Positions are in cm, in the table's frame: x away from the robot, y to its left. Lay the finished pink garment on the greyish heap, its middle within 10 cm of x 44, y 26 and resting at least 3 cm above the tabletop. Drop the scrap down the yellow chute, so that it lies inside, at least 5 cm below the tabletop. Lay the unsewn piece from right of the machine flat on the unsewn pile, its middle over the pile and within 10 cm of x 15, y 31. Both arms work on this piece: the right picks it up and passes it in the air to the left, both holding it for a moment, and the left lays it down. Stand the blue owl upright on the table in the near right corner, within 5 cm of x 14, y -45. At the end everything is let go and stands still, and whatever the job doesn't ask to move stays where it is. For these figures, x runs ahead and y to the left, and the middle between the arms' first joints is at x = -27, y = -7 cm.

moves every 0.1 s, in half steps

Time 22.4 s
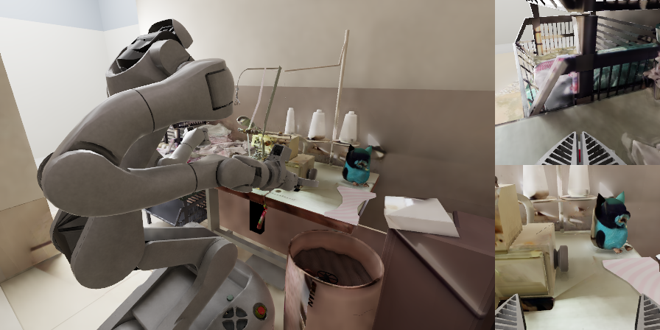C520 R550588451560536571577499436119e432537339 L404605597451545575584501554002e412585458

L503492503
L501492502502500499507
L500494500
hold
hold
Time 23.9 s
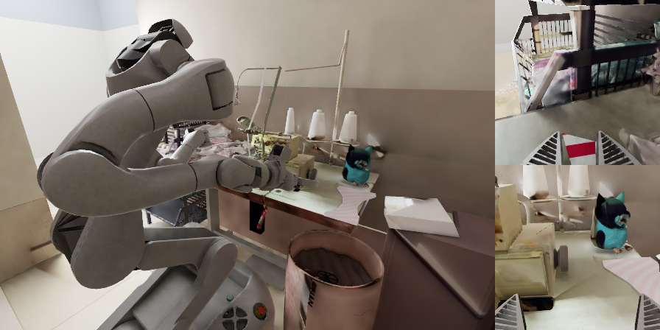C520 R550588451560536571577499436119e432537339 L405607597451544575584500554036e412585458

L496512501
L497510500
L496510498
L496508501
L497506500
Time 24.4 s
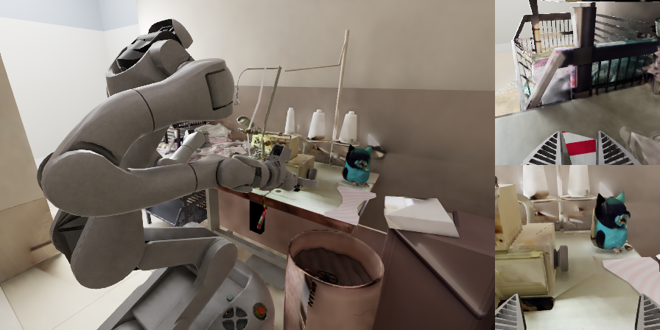C520 R550588451560536571577499436119e432537339 L405608597451544575584500554036e411585458

L497508500
L497508500
L497508500
L497508500
L497508500
L496506498
L497506500
L497508500
L497508500
L497506500
L497506500
L496506498
L496504498
L497504500498500501495
L497504500498500501495
L497504500498500501494
L499504498497500500494
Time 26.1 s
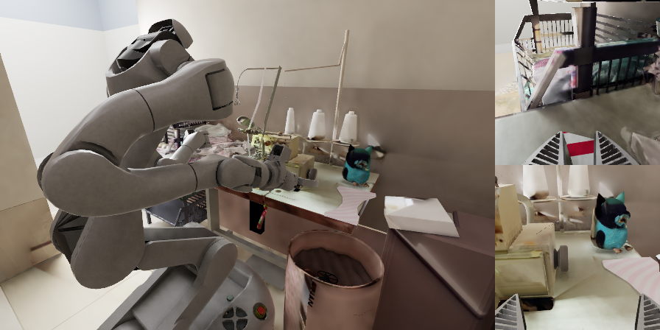C520 R550588451560536571577499436119e432537339 L405608597451544575584500554029e411585458

L499502498499500498494
L499502498500500500494
L499502498500500500494
L499502498500500500494
L499502498500500500494
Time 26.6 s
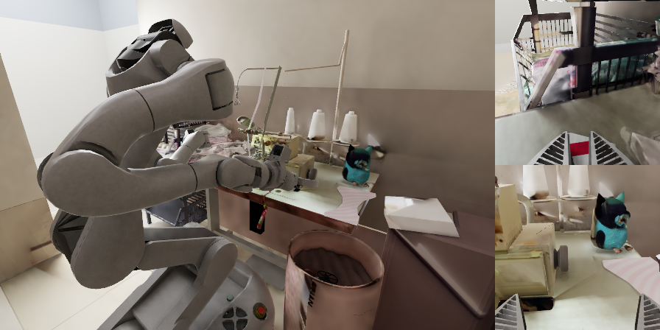C520 R550588451560536571577499436119e432537339 L405608597451544575584500554020e411585458

L499502498500500500494
L499502498500500500494
L500504500500500500494
L502504499500500500494
L502504499498500501495
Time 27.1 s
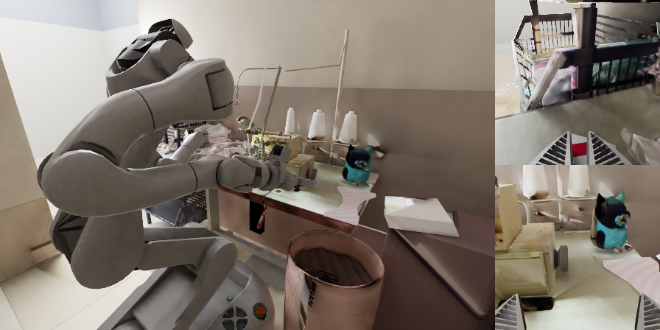C520 R550588451560536571577499436119e432537339 L405608598451544576584500554015e411585458

L502502499497500500495
L500502497497500500507
L500504497
L502504499
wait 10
L502494499
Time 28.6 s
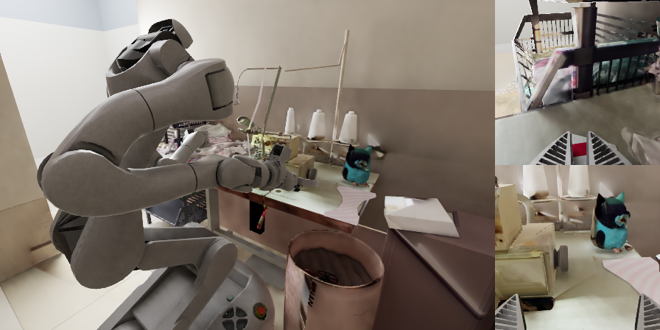C520 R550588451560536571577499436119e432537339 L405608597451544575584500554015e412585458

L502486499
L503460497
L509436498
L511452501
L505478503
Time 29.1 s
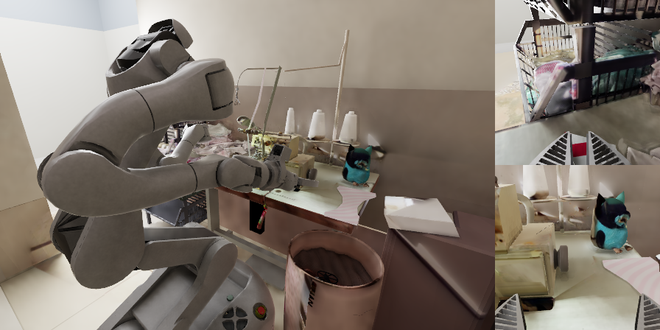C520 R550588451560536571577499436119e432537339 L405601596451545575584501554015e414584459

L501490502
L501490502
L501492502
L500496500
hold
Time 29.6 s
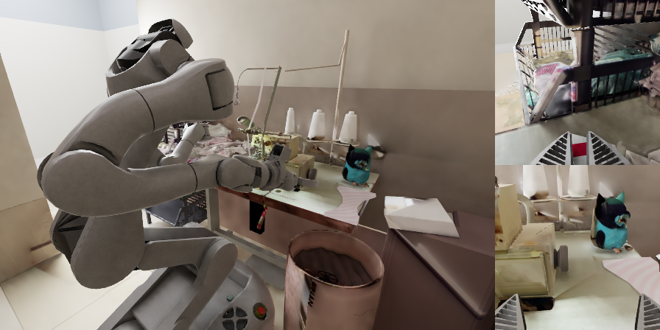C520 R550588451560536571577499436119e432537339 L406600597451545575584500554015e412584458

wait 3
L507492486503514500500
L514484473503530500500
L513488463501536502500
L514488460500536503500
L518490459500538503500
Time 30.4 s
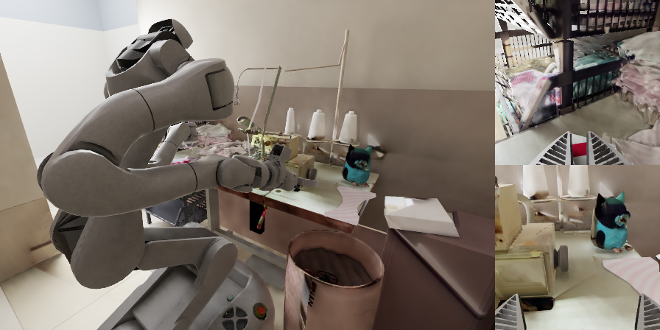C520 R550588451560536571577499436119e432537339 L409594590472542586595499531015e397583447

L523488455501540502500
L525490448501540502500
L522494445500538503500e373454447
L528498440500536503500e376444455
L532496442500534503500
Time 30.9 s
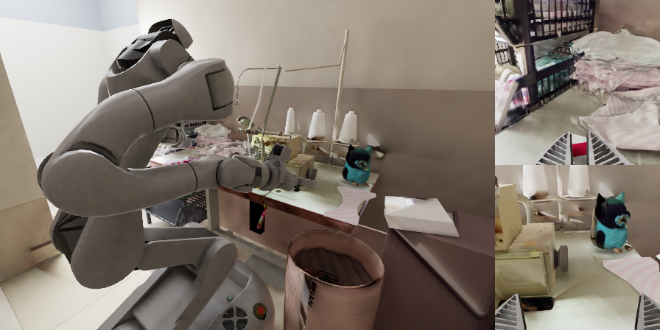C520 R550588451560536571577499436119e432537339 L417591578502541591600500498015e370574433

Re508498491 L537502438498532501500
Re508498491 L540502435498530501500
L528504453498520501500
L533506452500520500500
L544504443499524498500e438434479
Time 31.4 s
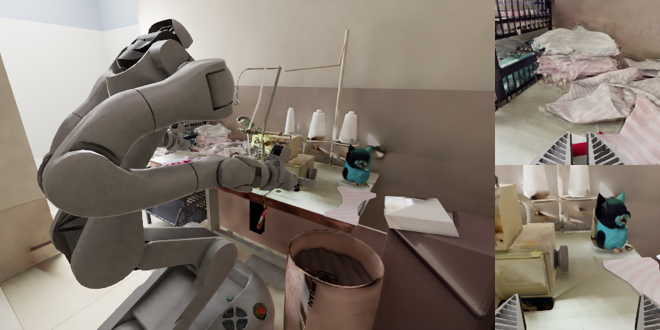C520 R550588451560536571577498436119e433537338 L426591565521542588597501476015e355560424

L535506445498524501500e440434485
L541506443499526498500
L543506439499526498500
L536506444498522501500
R512504495503502510495 L536504444498524501500
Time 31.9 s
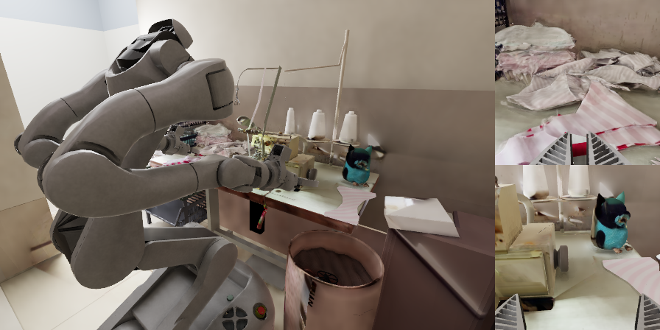C520 R550589451560537571577500436118e434538338 L436593551539543582590500457015e343545421

R526508491506502523495 L543502439500526500500
R527504495509502524494e528562518 L535504445501524502500
R527502498509502524494e538566518 L536508444498524501500
R529506497508502525494 L540506438498526501500
R524502501508500522494 L535504445500524500500
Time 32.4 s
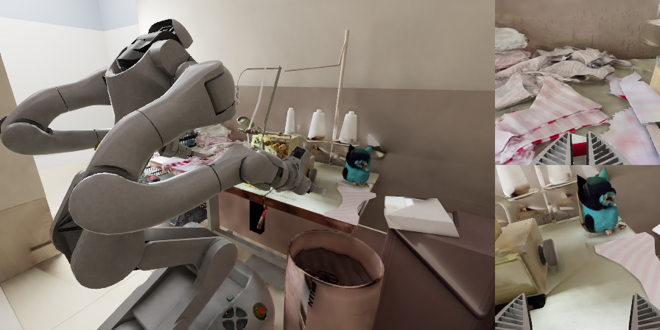C520 R556592448553545572573519434107e441551342 L446593538554543572580500440015e336534422

R527500501509500521494 L538506445500522500500
R530504498510502525494e577578527 L542506444500522500500
R528504500509502524494e581566519 L542504447498520501500e479480528
R530506498506500523494 L542506447498518501500e482488531
R530508496508502525494 L549504443500520500500
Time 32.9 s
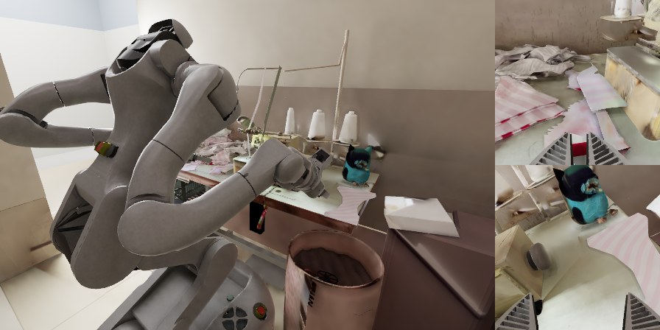C520 R563593445543550575564541435092e461569348 L457594523567543560567501426015e332530428

R528504500507502520494e581530500 L546502452500518500500
R530504498508500522494e580510478 L548504452500516500500
R535510492506500523494 L552506449500514500500
R532510492505502522494 L548504458500512500500
R530508493505502522494e562478456 L549504459500510500500
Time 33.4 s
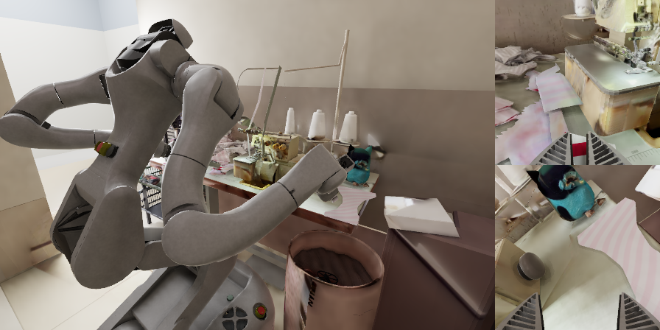C520 R570594444533553578553558438080e480573346 L469596511574544551557500418015e331534433

R532508492506502523494e563460438 L555502457500510500500
R528516487504502523494 L552502462500510500500
R527516488505500525494 L552502462501512502500
R528512490508500525494e559462464 L554502458501512502500
R528512493506500523494e553458464 L552500462502510499500
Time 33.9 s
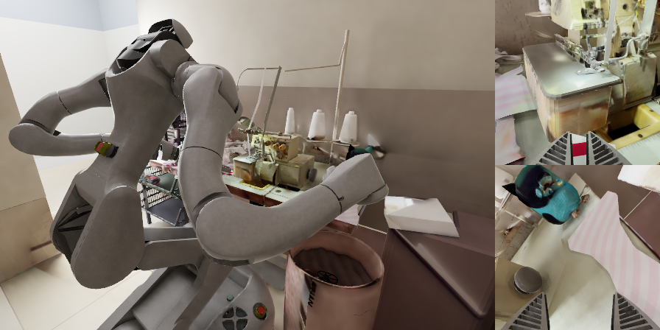C520 R578596442523553581537573442067e494565336 L482597499578544544549500413015e335544439

R526514491505502525494 L551502465502510499500
R528514490506502526494 L553506461501510502500
R526512491505500522494 L548506468501508502500
R528510493506500526494e562460487 L553506479501508502500
R533510493510500534494e575450490 L561510480500508503500
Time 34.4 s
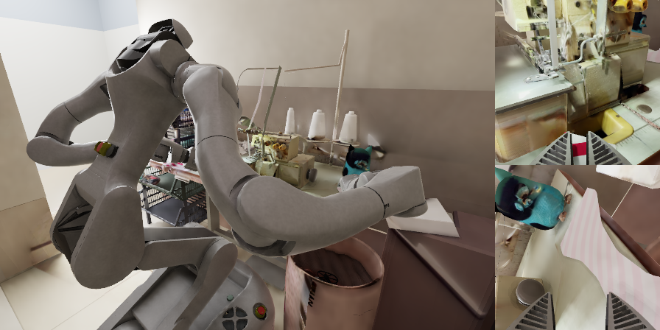C520 R585598439512551585517583447055e508557333 L496598489581545537542499409015e343557444

R525514490504502520494 L542506494
R521510491504500517494 L537506511
R519508495506500523494 L542512510500500503500
R526506494507500520494e555462506 L543510511501502504500
R516498497505500512494e537464498 L527504511
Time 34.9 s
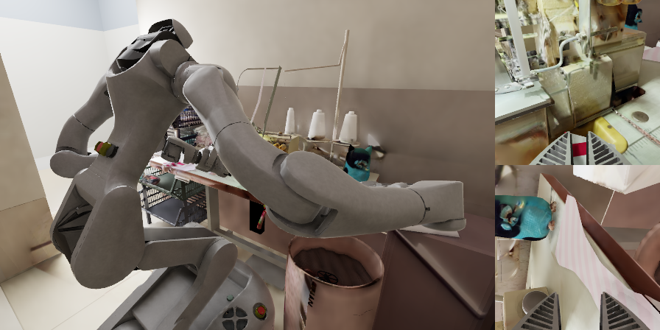C520 R591599437504548588501588452042e520550334 L505600490581547536540500409015e355569447

R503502497498500504494 L522504511500500500500e531522497
R497504500498498501494 L524508506e535522495
R496504501500498500494 L522508505497500503500
R496504501500498500494e502482490 L517506504
R494504502500498500494e503478487 L515502506
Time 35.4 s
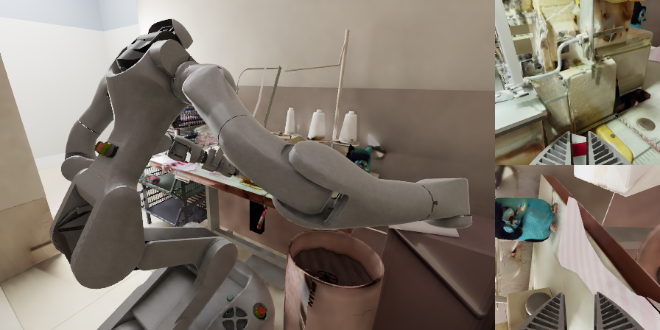C520 R592599437503548588500588452029e522546333 L510601492580548536541500409015e361573447

R495510497497500500494 L514504501
R496504498500500500494 L513506500
R502500499500500500494 L512504505
R503498500500500500494 L512502508501500502500
R498500501500500500494e505478491 L509500511
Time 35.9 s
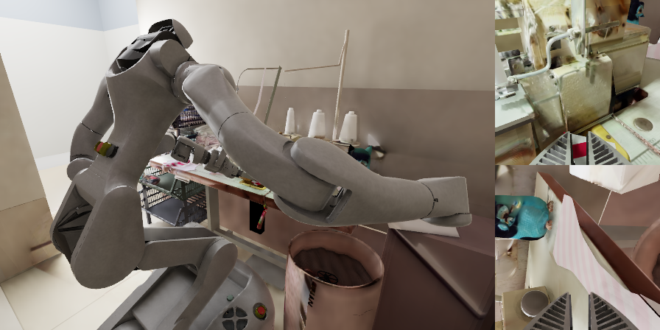C520 R591600437503549587500587451018e522545332 L512603491580550534540500408015e364575448

R500498500500500500494e502480490 L505496512502498499525
R500500500500500500495 L503494510502498499525
R501496502503500500495 L501496507502500499515
R501496502501500502495 L501500504
R498500501500500500495
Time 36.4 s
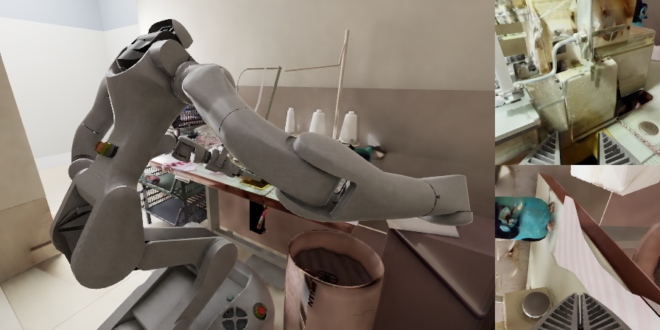C520 R592599437503548588500588452002e523543331 L513603493580549536541500409039e365576449

hold
hold
hold
hold
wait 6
R500526516 L477486488502500496500
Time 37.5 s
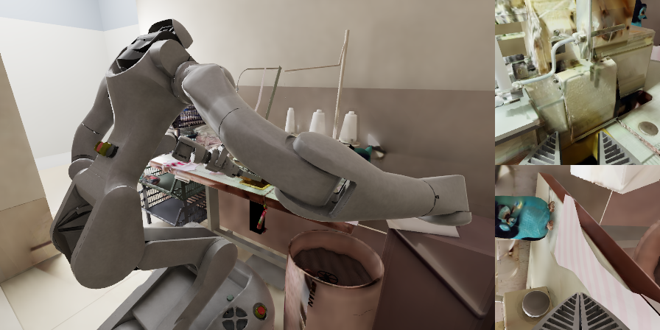C520 R591601438503548588500588452000e522543331 L512602492580548535540500408039e363574448

R501550533 L451470476505500491500
R506538532 L453478474504500492500
R509514521 L452480477498498491500
R505510509 L448472481494496487500
R503512503 L441464479485496482500
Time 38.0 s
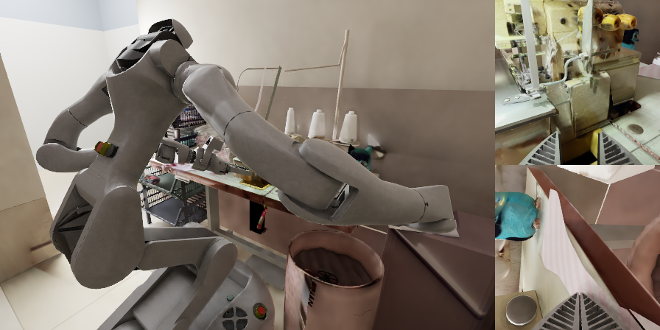C520 R591608442503548588500588452000e524546334 L502595489584540537541497409039e347562444

R501514502 L438462482478496479500
R501510502 L462476485484498487500
R478508502497510500500e457500471 L466478487483496486500
R453508506497522500500e407506447 L456462495475494479500
R430512504499526506500 L448462494471494477500
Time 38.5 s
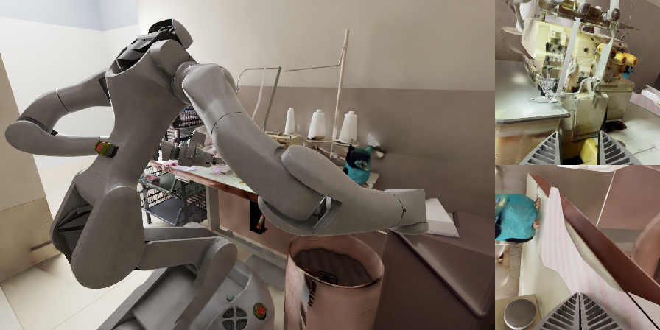C520 R588609444510548587498588452000e516547329 L491586487589531534542474413039e334542437

R432510502501528504500 L450462493471494477500
R434510503500528503500 L452466493472494479496
R434508503500528503500 L454468494472494479500
R436508504500528503500 L458468493472494479500
R436508504500528503500 L462470492473494481500
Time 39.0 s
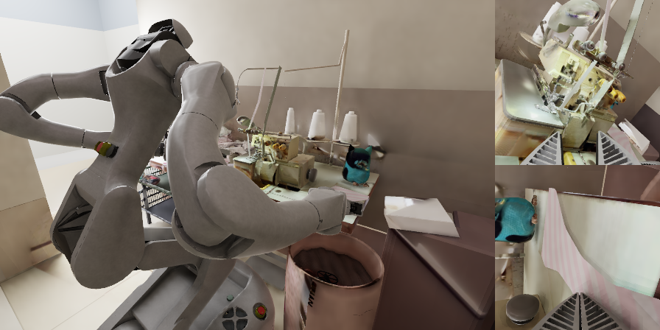C520 R572609447532547582485588455000e485549322 L479574486593518531536443426036e328523431

R460508499498516504500 L468470490473494481500
R485508494498506504500 L473470489472494479500
R482492476503500500500 L478474487475494479500
R467474457506496498500 L484478487476496481500
R465478464504496499500 L490484491481496487500
